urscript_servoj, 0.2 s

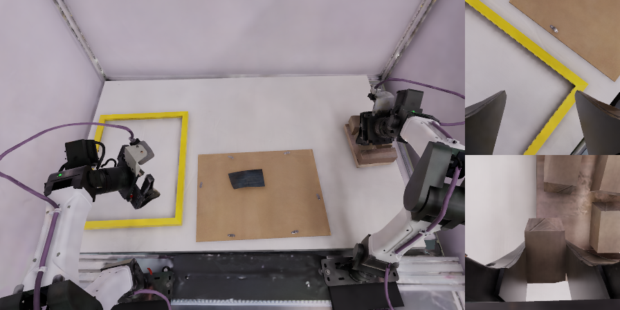R joints -22 99 66 -25 -17 -19, 384 -418 80, 57 8 -82, 5 -100 -6, 38. L joints 10 65 51 -50 43 54, 248 256 158, 43 -62 -65, -81 -58 1, 82. Camera -98 30 856, 51 -1 -86, -7 -100 -3
servoj([-0.3803, 1.7337, 1.1570, -0.4426, -0.2890, -0.3252]) # right
rq_move(142) # right
servoj([0.1771, 1.1353, 0.8832, -0.8723, 0.7512, 0.9432]) # left
rq_move(13) # left

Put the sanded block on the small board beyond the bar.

servoj([-0.3897, 1.7275, 1.1664, -0.3900, -0.2660, -0.3313]) # right
rq_move(255) # right
servoj([0.1771, 1.1354, 0.8832, -0.8723, 0.7524, 0.9432]) # left
